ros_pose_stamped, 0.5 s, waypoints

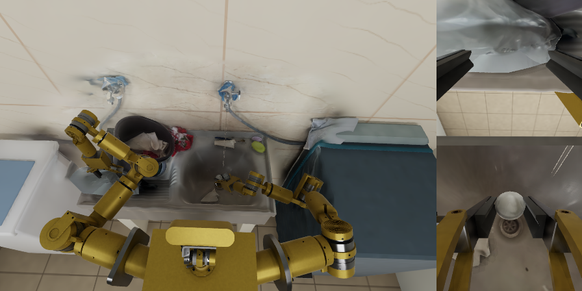R 468 -47 103, 53 37 -76, 57 -82 -1, 36. L 346 495 328, 0 1 -100, 2 -100 -1, 91. Camera -126 -31 1387, 54 0 -84, 3 -100 2
right_pose: {position: {x: 0.4684, y: -0.0467, z: 0.1026}, orientation: {x: -0.897, y: -0.280, z: -0.326, w: 0.107}}
right_gripper: {position: 0.0355}
left_pose: {position: {x: 0.3460, y: 0.4954, z: 0.3283}, orientation: {x: -1.000, y: -0.009, z: 0.000, w: 0.004}}
left_gripper: {position: 0.0910}

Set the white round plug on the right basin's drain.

right_pose: {position: {x: 0.4665, y: -0.0503, z: 0.0621}, orientation: {x: -0.898, y: -0.279, z: -0.323, w: 0.104}}
right_gripper: {position: 0.0000}
left_pose: {position: {x: 0.3460, y: 0.4955, z: 0.3283}, orientation: {x: -1.000, y: -0.009, z: 0.000, w: 0.004}}
